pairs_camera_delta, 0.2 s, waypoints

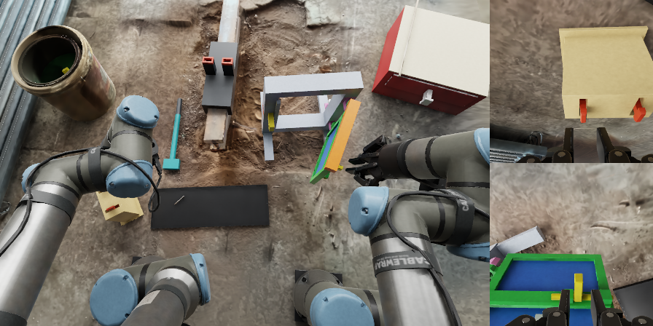R 276 8 645, -30 10 95, -39 90 -22, 22. L -389 51 702, -57 50 65, 45 85 -26, 24. Camera 831, -4 -27 -96

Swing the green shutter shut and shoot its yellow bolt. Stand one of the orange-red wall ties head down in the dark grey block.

R: position x=+0 y=+1 z=+1 rotation rx=-0.2 ry=+0.1 rz=+0.7 | L: position x=+0 y=+0 z=+0 rotation rx=-0.5 ry=+0.1 rz=+0.2 grip=+1
